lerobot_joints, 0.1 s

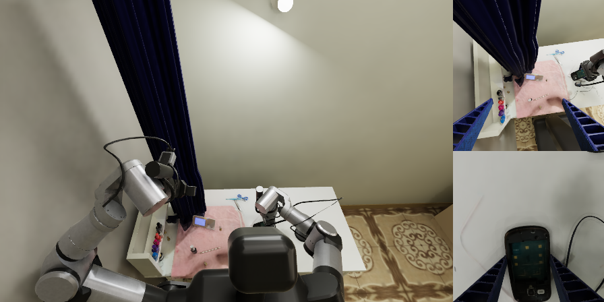R joints -60 -36 49 -77 -54 92 36, 422 -180 8, 3 -16 -99, -99 -17 0, 62. L joints 18 128 84 -104 119 96 47, 340 217 528, 56 -10 -82, -17 -99 0, 103. Camera -96 56 1184, 68 -2 -73, -5 -100 -1
{"right_j1.pos": -60.1, "right_j2.pos": -35.9, "right_j3.pos": 48.8, "right_j4.pos": -76.7, "right_j5.pos": -54.4, "right_j6.pos": 92.1, "right_j7.pos": 35.9, "right_grip.pos": 60, "left_j1.pos": 17.6, "left_j2.pos": 127.9, "left_j3.pos": 83.6, "left_j4.pos": -104.3, "left_j5.pos": 119.1, "left_j6.pos": 95.9, "left_j7.pos": 46.6, "left_grip.pos": 100}

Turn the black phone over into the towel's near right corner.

{"right_j1.pos": -60.0, "right_j2.pos": -36.0, "right_j3.pos": 48.8, "right_j4.pos": -77.1, "right_j5.pos": -54.4, "right_j6.pos": 92.3, "right_j7.pos": 36.1, "right_grip.pos": 44, "left_j1.pos": 17.6, "left_j2.pos": 127.9, "left_j3.pos": 83.6, "left_j4.pos": -104.3, "left_j5.pos": 119.1, "left_j6.pos": 95.9, "left_j7.pos": 46.6, "left_grip.pos": 100}
